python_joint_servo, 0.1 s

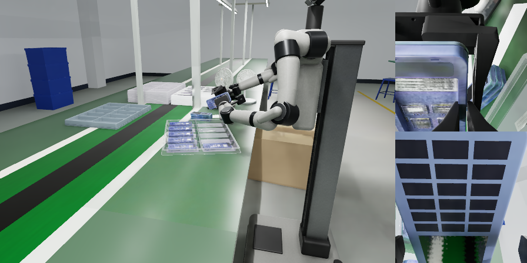R joints -8 56 -22 -91 -33 -65 -2, 414 -141 163, 27 95 -13, 41 0 91, 78. L joints 1 30 -37 -108 -49 -35 -16, 373 -115 150, 24 -96 -11, -42 0 -91, 5. Camera 130 1278 477, 25 -91 -32, -96 -26 0
right.servo_j([-0.139, 0.970, -0.380, -1.582, -0.573, -1.132, -0.030])
right.gripper.move(0.078)
left.servo_j([0.010, 0.516, -0.648, -1.886, -0.854, -0.604, -0.274])
left.gripper.move(0.005)

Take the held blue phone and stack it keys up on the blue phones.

right.servo_j([-0.138, 0.978, -0.389, -1.603, -0.566, -1.114, -0.037])
right.gripper.move(0.079)
left.servo_j([0.007, 0.515, -0.644, -1.892, -0.849, -0.601, -0.275])
left.gripper.move(0.000)
